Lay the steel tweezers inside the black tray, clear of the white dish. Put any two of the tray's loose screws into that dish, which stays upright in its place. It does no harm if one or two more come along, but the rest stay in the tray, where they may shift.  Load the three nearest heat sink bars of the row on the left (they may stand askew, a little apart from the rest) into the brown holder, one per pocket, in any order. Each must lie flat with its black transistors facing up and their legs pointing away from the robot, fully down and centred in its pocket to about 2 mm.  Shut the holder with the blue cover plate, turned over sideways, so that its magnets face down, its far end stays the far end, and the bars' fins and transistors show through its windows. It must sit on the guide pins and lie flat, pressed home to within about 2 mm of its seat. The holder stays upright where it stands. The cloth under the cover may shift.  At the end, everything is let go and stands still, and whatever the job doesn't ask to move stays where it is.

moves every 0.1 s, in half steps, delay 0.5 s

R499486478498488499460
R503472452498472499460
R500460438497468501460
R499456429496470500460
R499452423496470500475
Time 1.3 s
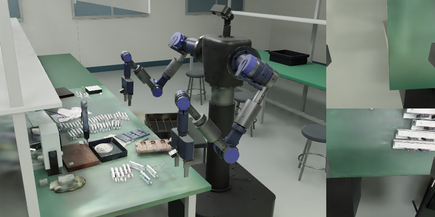C520 R439690800497600500462499592090e489676828 L523692576499600500463500593090e578678591

R499450421497468501492e450464456
R499450421497468501500e451460459
R500450425497468501500
R501470456498482499500
R503492486
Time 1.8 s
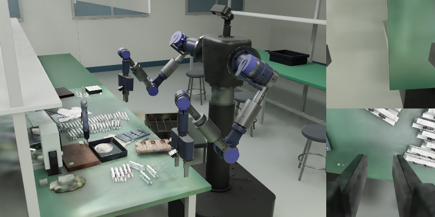C520 R437681787496600497443500582019e481671821 L523692576499600500463500593090e578678591

R506500496
R508500496
R505500498
R505500498
R503500499
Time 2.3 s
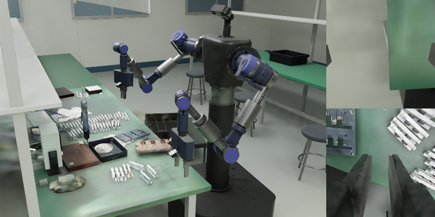C520 R436671771497600494426502567014e472663811 L523692576499600500463500593090e578678591

R503500499
R498502493500496500500e500500496
R491506473498488499500e499498487
R483514449496480499500e498494476
R477522425494470498500e499492463
R473528405492460497500e498488452
R473536388491456497500e499482446
R476542374491452497500e501480441
R483548368492448499500e501476434
R491552364491446501500e503474433
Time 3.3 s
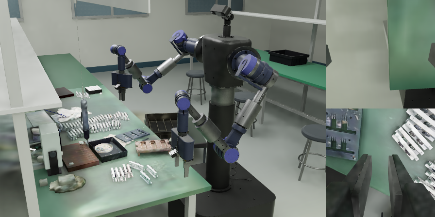C520 R434673763499600492418504558014e472663807 L523692576499600500463500593090e578678591

R499558365493446502500e505470434
R504558374494448504500e507468434
R509558384494450504500e508468439
R513558396496452505500e510468444
R516552412498458506500e511470448
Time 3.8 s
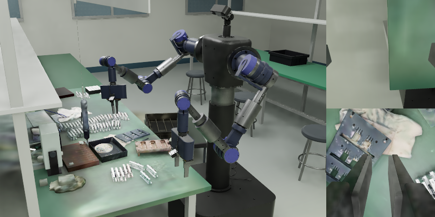C520 R427685731506599485401508514014e472658792 L523692576499600500463500593090e578678591

R516546429498464506500e512476457
R511538447498470506500e510482467
R509528463499480504500e506486477
R506516479499490504500e504492489
R503504492e501498496
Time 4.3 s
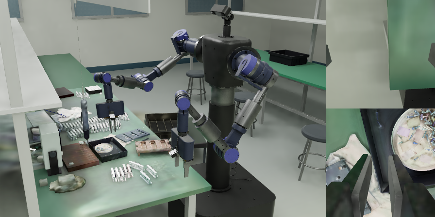C520 R429702700510598485406504466014e474650776 L523692576499600500463500593090e578678591

hold
hold
hold
hold
R511522493499496497500e507504498
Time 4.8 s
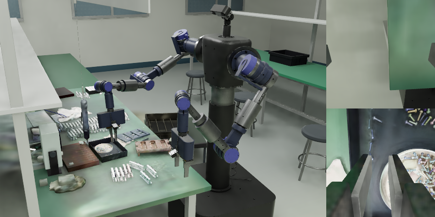C520 R431709689509599485415500448014e476646769 L523692576499600500463500593090e578678591

R535562481495492496500e520520499
R539568480495492496500e525526501
R522534491e513512499
R505506498
hold
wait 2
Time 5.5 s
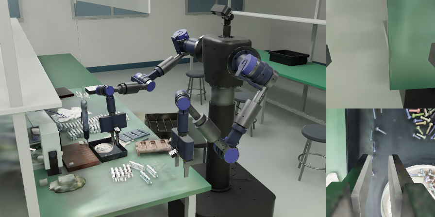C520 R435717687511598483417500445014e478648769 L523692576499600500463500593090e578678591

R500502500
R498504499
R498504499
R498504499
R499504497
R499504497
R500504500
R500504500
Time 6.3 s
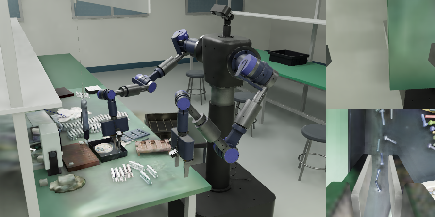C520 R437720686512598483417500444014e479649769 L523692576499600500463500593090e578678591

R500504500
R500506500
R500506500
R500504500e511504493
R500506500e511504493
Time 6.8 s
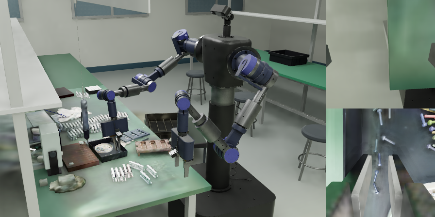C520 R437721685512598483417500444014e479649768 L523692576499600500463500593090e578678591

R503506499
R502506501
R500506500
R500506500
R500500500
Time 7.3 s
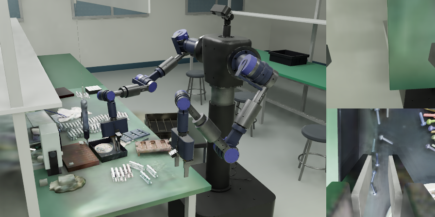C520 R436722685511598483418500443014e480649768 L523692576499600500463500593090e578678591

hold
hold
hold
R500502500500500500495
R500502500500500500495
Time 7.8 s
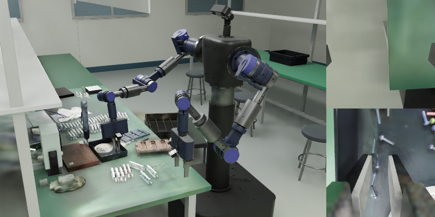C520 R436723685512598483417500444014e481649767 L523692576499600500463500593090e578678591

R500500500500500500495
R502500501500500500495
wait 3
R500496500500500500508
R500492500
R498470499
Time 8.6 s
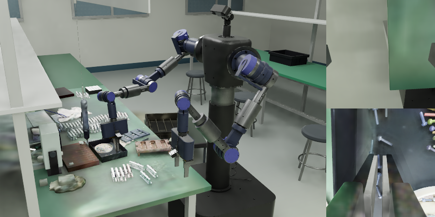C520 R436723685511598482417499444004e481649767 L523692576499600500463500593090e578678591

R500450500
R500468500
R500492500
hold
hold
R489502502500508500500e497500503
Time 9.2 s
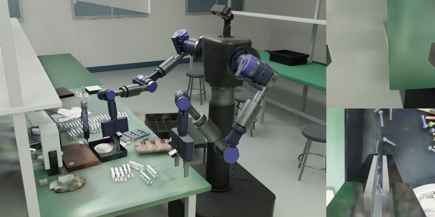C520 R437720685512598483418500443004e481649767 L523692576499600500463500593090e578678591

R464504510498526499500e491502512
R439506520496544499500e486504520
R427508524496552499500e485506524
R431508526496548499500e485504522
R454504519496532499500e490504515
R482502508500512500500e497502508
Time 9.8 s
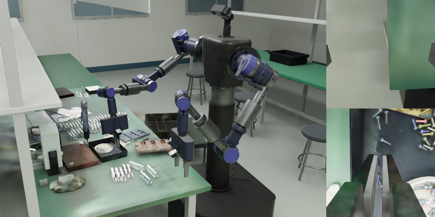C520 R435717685511598482415500448004e480648768 L523692576499600500463500593090e578678591

hold
hold
hold
hold
R499500502500500500521
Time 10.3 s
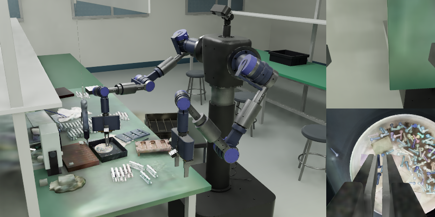C520 R420718691504597476401500483004e476649773 L523692576499600500463500593090e578678591

R499498502500500500521
R500498500500500500506
hold
R504482501
R505466504
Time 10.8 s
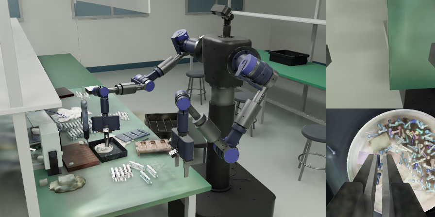C520 R420719691504597477401500484012e476649773 L523692576499600500463500593090e578678591

R515452516
R528442529
R533456527500508500500
R535472521500516500500
R544468525500518500500e540538508
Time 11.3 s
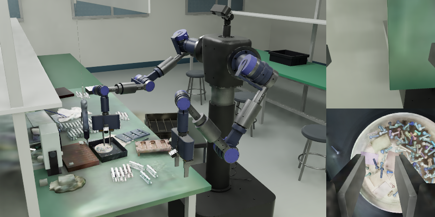C520 R420716691504597477401500484025e477650773 L523692576499600500463500593090e578678591

R549466529500518500500e544538508
R552466528500518500500
R552464528500518500500
R529478515499510502500
R508498503
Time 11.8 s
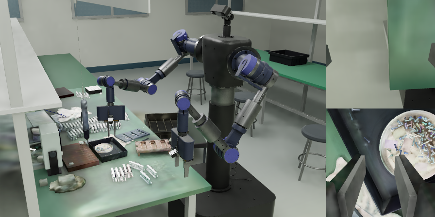C520 R428703697502597476400500492025e481656777 L523692576499600500463500593090e578678591

hold
hold
hold
R509506505500502500500e508508503
R532526516503512499500e536528513
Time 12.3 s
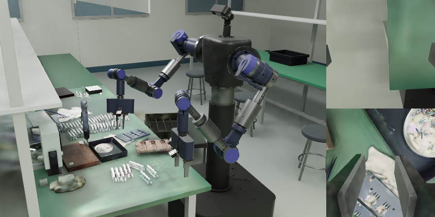C520 R439696703498597476400499506025e489664779 L523692576499600500463500593090e578678591

R564548530503526499500e569552526
R590558544502534501500e599566539
R605556556502540501500e617568546
R608546559500542500500e623558548
R601532556498538499500e617544548
R583520548498530499500e595528537
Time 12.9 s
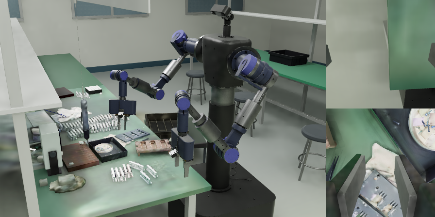C520 R443700705496597477401499513025e495667781 L523692576499600500463500593090e578678591

R550510531498520499500e559516524
R519502511498508499500e523506508
R504500501
hold
hold
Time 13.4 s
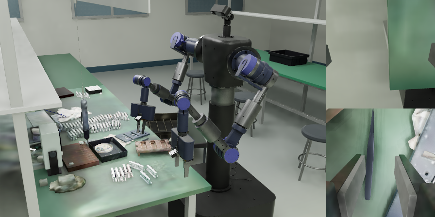C520 R468711719487597480412499548025e522682791 L523692576499600500463500593090e578678591

hold
R495520492e500500500
R485556477e503502503
R483562477e503502503
R493530489e502500501
R501506498
hold
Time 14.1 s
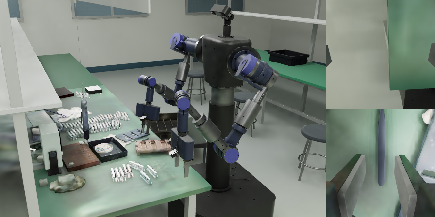C520 R473712722486597480415499553025e529684794 L523692576499600500463500593090e578678591

hold
hold
R502508501
R506514502
R503514503
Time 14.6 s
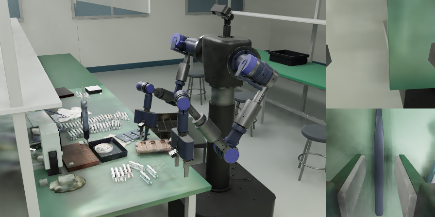C520 R470721718486597480416499554025e530684795 L523692576499600500463500593090e578678591

R499510502e484504515
R500504500500500500495e481502512
R499502502500498500495
R500502500500500500493
R500500500500500500493
R500500500500500500493
R500500500500500500494
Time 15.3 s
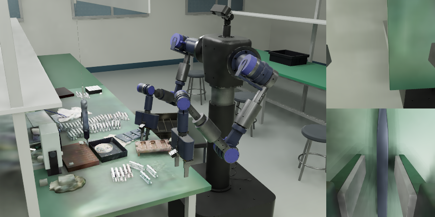C520 R471724719487597480416500554024e530685797 L523692576499600500463500593090e578678591

R500500500500500500495
R500500500500500500495
R500500500500500500495
R500500500500500500495
R500494500500500500507
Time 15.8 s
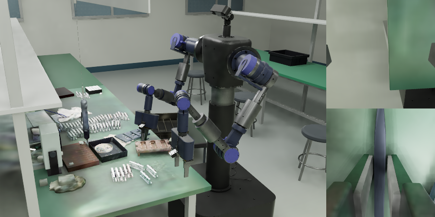C520 R471724719486597479416500554012e529685798 L523692576499600500463500593090e578678591

R500488500
R500470500
R500454500
R498444499e464492487
R498438499e457490484
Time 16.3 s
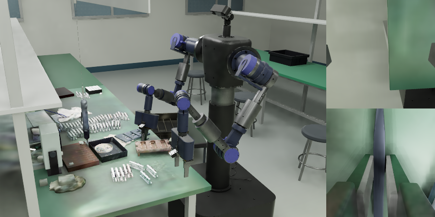C520 R471724719487597479416500554010e528685797 L523692576499600500463500593090e578678591

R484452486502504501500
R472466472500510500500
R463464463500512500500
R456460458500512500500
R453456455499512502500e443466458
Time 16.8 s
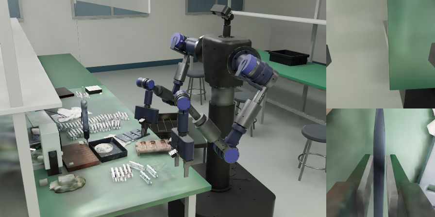C520 R471713719487597480416500554010e524683794 L523692576499600500463500593090e578678591

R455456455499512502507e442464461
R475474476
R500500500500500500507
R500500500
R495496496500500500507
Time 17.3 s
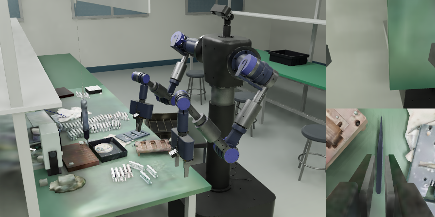C520 R463703710485597481421500562008e515677784 L523692576499600500463500593090e578678591

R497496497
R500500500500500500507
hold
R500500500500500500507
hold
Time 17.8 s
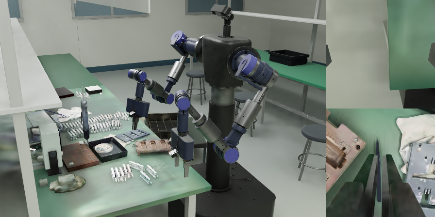C520 R458698706484597482424499565003e508674780 L523692576499600500463500593090e578678591

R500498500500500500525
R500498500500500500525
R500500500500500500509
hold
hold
